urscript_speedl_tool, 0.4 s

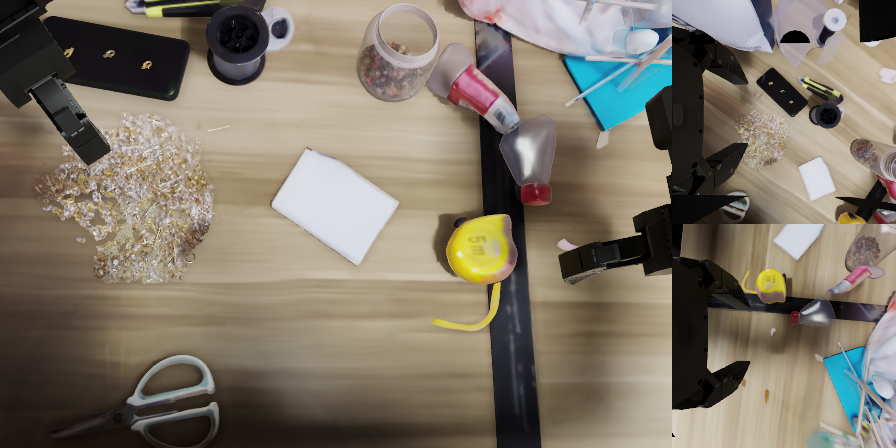R 410 791 151, 0 100 -2, 99 1 13, 100. L -153 750 290, 9 99 5, 59 -1 -81, 108. Camera 861, 14 96 23, 99 -14 0

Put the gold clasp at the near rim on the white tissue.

speedl(in_tool([0.000, 0.000, 0.000, 0.00, 0.00, 0.00]), a=5) # right
rq_move(18) # right
speedl(in_tool([0.030, -0.005, 0.006, 0.02, -0.21, -0.03]), a=5) # left
rq_move(0) # left
